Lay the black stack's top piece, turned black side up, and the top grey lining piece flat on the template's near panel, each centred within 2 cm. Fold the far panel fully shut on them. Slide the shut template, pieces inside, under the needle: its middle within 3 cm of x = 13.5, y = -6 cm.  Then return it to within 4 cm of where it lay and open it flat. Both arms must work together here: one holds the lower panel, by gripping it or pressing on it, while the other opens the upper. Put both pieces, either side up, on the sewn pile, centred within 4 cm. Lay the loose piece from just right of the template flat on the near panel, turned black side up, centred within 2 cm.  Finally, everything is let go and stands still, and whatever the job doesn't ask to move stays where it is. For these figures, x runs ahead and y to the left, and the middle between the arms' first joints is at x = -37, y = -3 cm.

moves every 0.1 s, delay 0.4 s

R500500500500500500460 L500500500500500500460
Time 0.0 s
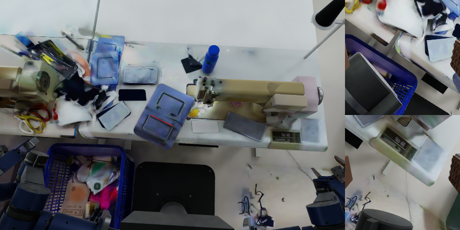C575 R631716265503583555582467546074 L374715282504583555582466546075

R500500500500500500460 L500501499500500500460
R500500500500500500465 L500501499500500500466
R500500500500500500484 L501500500500500500486
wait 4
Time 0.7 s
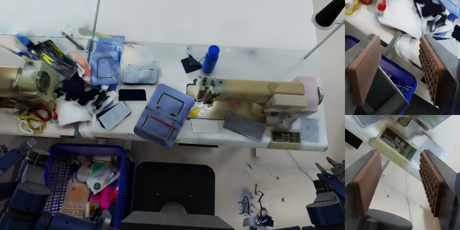C575 R631716265503583555582467546031 L374715282504583556582466546030

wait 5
L499499500
L497498501500497500500
L494497503501494500500
L492496504501491501500
L492493506502489501500
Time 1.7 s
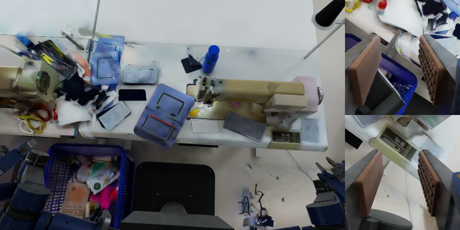C575 R631716265503583555583467546030 L374716281503583555582466546031

L491493505501488501500
L493492507502487500500
L495493507503488501500
L498494507503488500500
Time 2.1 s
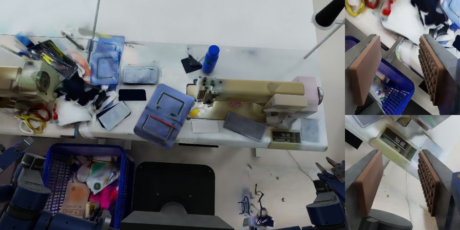C575 R631716265503583555583467546030 L372714283497582557576465554031

L502496508503488498500
L505498508502489498500
L509501507501490498500
L512504506501492497500
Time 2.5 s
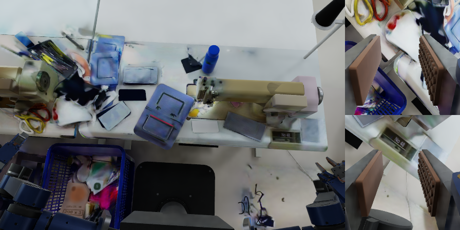C575 R631716265503583555583467546030 L370710286487580559564462566031

L514508504500493496500
L516510502500493495500
L517512500499494495500
L517513499498495495500
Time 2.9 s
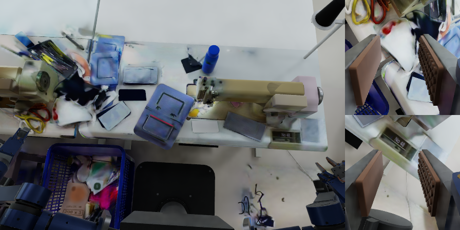C575 R631716265503583555583467546030 L373710290481578559551456574031

L515513498498495495500
L512511498498496496500
L509509498498498497500
L505506498
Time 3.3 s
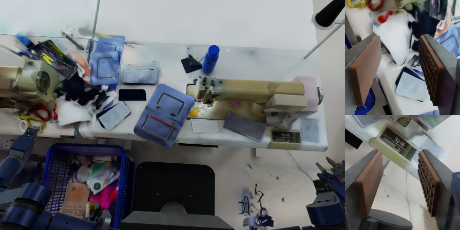C575 R631716265503583555583467546030 L380714292481579558539452579031

L502502499
hold
hold
hold
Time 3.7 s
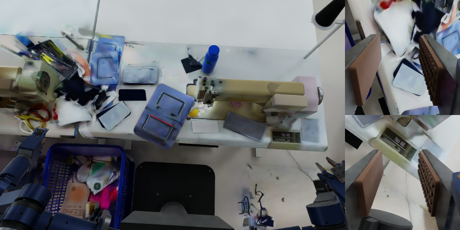C575 R631716265503583555583467546030 L385718291483582555532452582031

hold
L500500500500499500500
L499499501500498499500
L499499502500497498500
L499499503500495496500
L499498504500494496500
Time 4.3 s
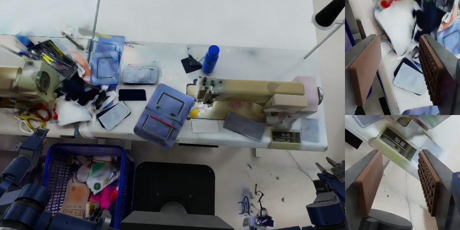C575 R631716265503583555583467546030 L385718291483582555532452582031

L499498505499492495500
L499498506499491494500
L499498507500490494500
L500497509500489493500
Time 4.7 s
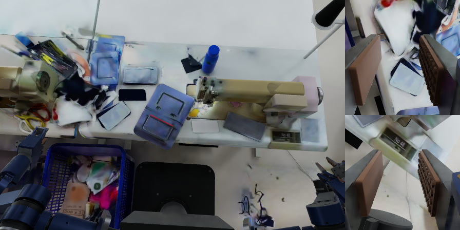C575 R631716265503583555583467546030 L385718292483582554525451583031

L501498510499487492500
L501499511499486492500
L502499511499486492500
L504499512498485491500
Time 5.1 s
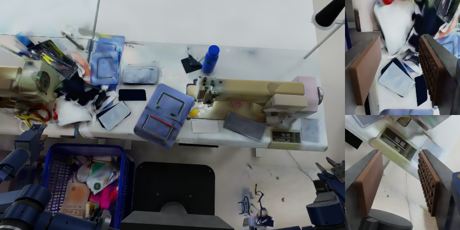C575 R631716265503583555583467546030 L385717295484584551508449586031

L506501514498483491500
L507503515498482491500
L508504515498482491500
L510505515498481490500
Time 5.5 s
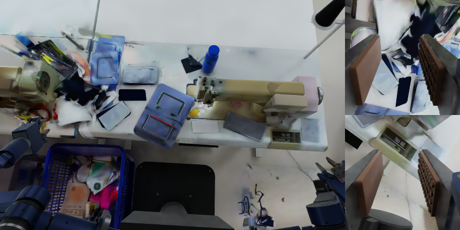C575 R631716265503583555583467546030 L386716300484587547483451585031

L512507516498481490500
L513509516497480491500
L514511516497479491500
L516514517497479491500
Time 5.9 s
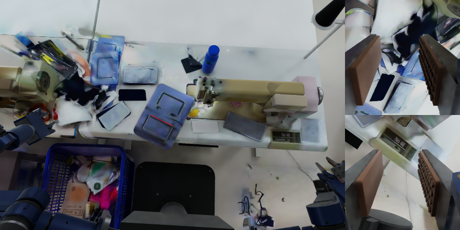C575 R631716265503583555583467546030 L389717306485590541453457577031

L517516516497479491500
L519518515496478491500
L520520514496478492500
L521522513496478493500
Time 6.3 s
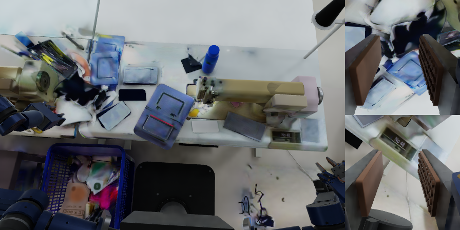C575 R631716265503583555583467546030 L394721313488593534425469559031

L521524512496478493500
L522526510496478493500
L522527508495479494500
L522527507495479495500
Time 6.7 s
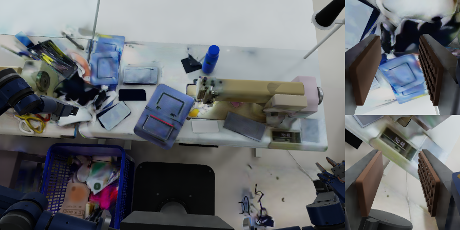C575 R631716265503583555583467546030 L402728320490596526406482531031

L522528506496479495500
L522528504496481495500
L520528503495481496500
L520527501495482497500
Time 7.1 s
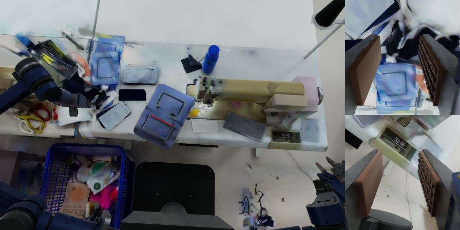C575 R631716265503583555583467546030 L411738325493598518400493498031

L519526500496484497500
L518525499496485497500
L516523498496485498500
L514521498497487499500
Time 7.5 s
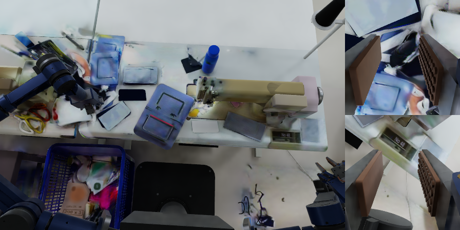C575 R631716265503583555583467546030 L420750327496599510405499469031

L513518498497489499500
L511515498497491499500
L509513498498493499500
L506509498499495499500
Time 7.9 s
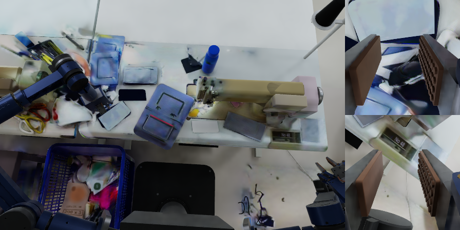C575 R631716265503583555583467546030 L427759327498600504415500448031

L504505498499497499500
L502502499
hold
hold
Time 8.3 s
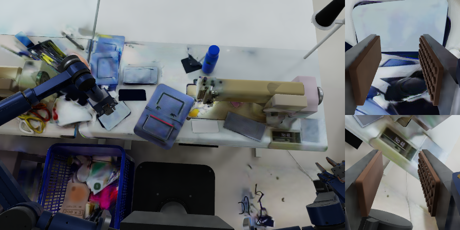C575 R631716265503583555583467546030 L431765326499600501422500438031

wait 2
L503504502
L506508505
L507510506
L508510506
L508510506
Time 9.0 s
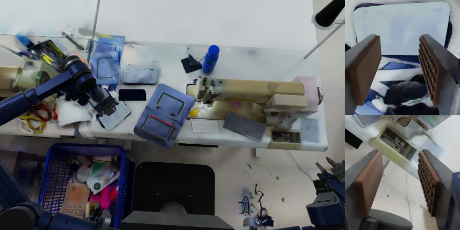C575 R631716265503583555583467546030 L432766326500600500423500436031

L507510506
L507509506
L508509506
L508510506
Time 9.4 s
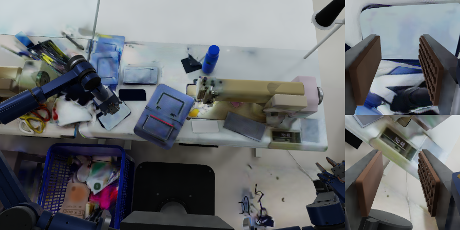C575 R631716265503583555583467546030 L435770329500600500423500436031

L507510506
L507510506
L508510506
L508509506500501500500
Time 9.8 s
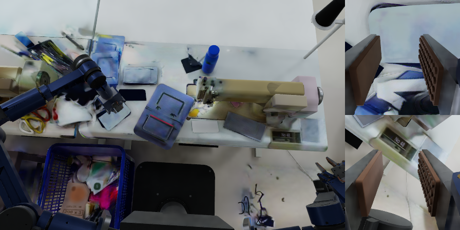C575 R631716265503583555583467546030 L438774331500600500423500436031

L507509506
L504506503
L504506502
L504507504
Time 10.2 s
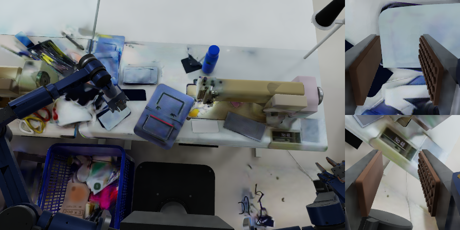C575 R631716265503583555583467546030 L441778334500600500423500436031

L504507503
L503506502
L503507502
L502507501
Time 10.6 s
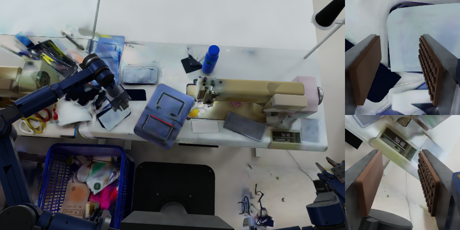C575 R631716265503583555583467546030 L443781336500600500423500436031

L501506501
L501503501
L501503500
L500504500
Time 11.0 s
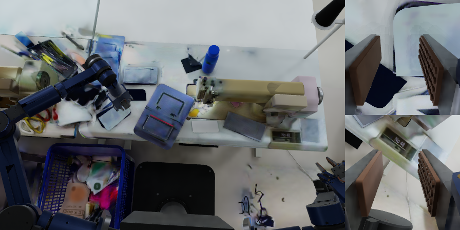C575 R631716265503583555583467546030 L444783337500600500423500436031

L500505500
L500505500
L500504500
L500503500
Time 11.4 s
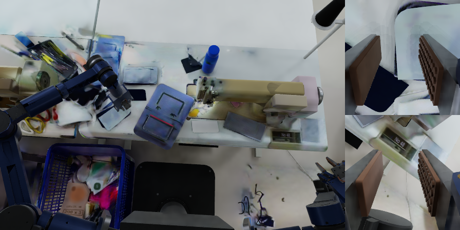C575 R631716265503583555583467546030 L445785337500600500423500436031

L501503500
L500503500
L500503500
L500503500
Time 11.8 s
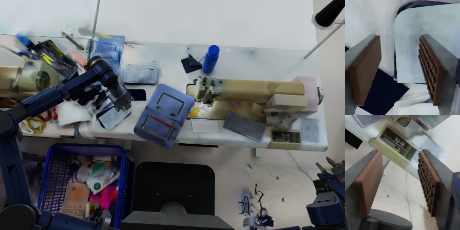C575 R631716265503583555583467546030 L445787337500600500423500436031

L500502500
L500502500
L500503500
L500503499
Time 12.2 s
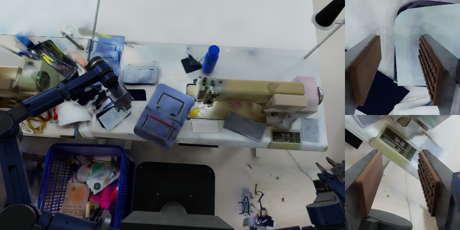C575 R631716265503583555583467546030 L445788337500600500423500436031

L500502500
L500502500
L500503500
L500502500
